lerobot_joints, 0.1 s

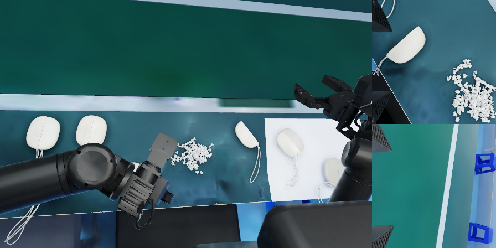R joints 3 -14 -21 -139 10 73 49, 488 -337 171, 80 23 -56, 28 -96 0, 108. L joints -62 74 -81 -149 149 45 82, 179 171 108, 3 -1 -100, -52 -85 0, 91. Camera 149 202 844, 27 -19 -94, -5 -98 19
{"right_j1.pos": 3.3, "right_j2.pos": -14.2, "right_j3.pos": -21.1, "right_j4.pos": -139.0, "right_j5.pos": 10.2, "right_j6.pos": 72.9, "right_j7.pos": 48.6, "right_grip.pos": 100, "left_j1.pos": -62.2, "left_j2.pos": 74.4, "left_j3.pos": -80.8, "left_j4.pos": -149.2, "left_j5.pos": 149.4, "left_j6.pos": 44.9, "left_j7.pos": 82.4, "left_grip.pos": 84}

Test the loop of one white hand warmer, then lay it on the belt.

{"right_j1.pos": 3.3, "right_j2.pos": -14.2, "right_j3.pos": -21.1, "right_j4.pos": -139.0, "right_j5.pos": 10.2, "right_j6.pos": 72.9, "right_j7.pos": 48.6, "right_grip.pos": 100, "left_j1.pos": -56.7, "left_j2.pos": 80.6, "left_j3.pos": -83.8, "left_j4.pos": -156.5, "left_j5.pos": 139.4, "left_j6.pos": 35.6, "left_j7.pos": 79.7, "left_grip.pos": 73}
